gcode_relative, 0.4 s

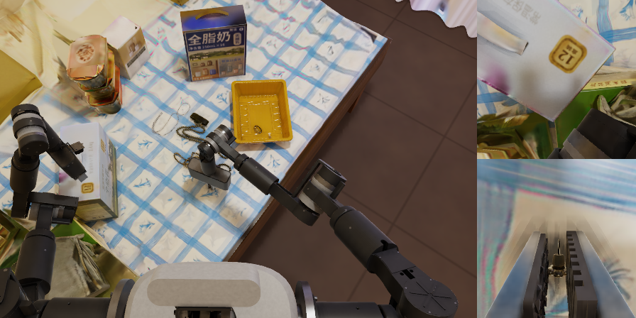R 491 55 13, 0 0 -100, -39 -92 0, 9. L 419 425 324, 0 1 -100, -70 -71 0, 80. Camera -31 -48 1345, 43 1 -90, 1 -100 0

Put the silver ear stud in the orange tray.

T1 G91 G1 X-0.1 Y0.0 Z9.5 A0.0 B0.0 C0.0 S6.3
